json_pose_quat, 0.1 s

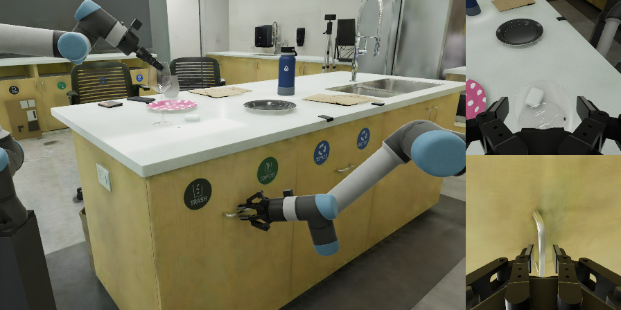R 61 85 -244, 42 87 -28, -24 -19 -95, 25. L 289 366 205, 23 -73 -64, -96 -29 0, 85. Camera -981 119 325, 94 0 -33, -1 -100 -1
{"right": {"position": [0.061, 0.085, -0.244], "rotation": [0.593, -0.766, 0.229, -0.094], "gripper": 0.025}, "left": {"position": [0.289, 0.366, 0.205], "rotation": [0.251, 0.728, -0.539, 0.341], "gripper": 0.085}}

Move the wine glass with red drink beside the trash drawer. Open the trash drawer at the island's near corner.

{"right": {"position": [0.064, 0.085, -0.243], "rotation": [0.594, -0.766, 0.229, -0.094]}, "left": {"position": [0.288, 0.367, 0.206], "rotation": [0.250, 0.728, -0.540, 0.341]}}
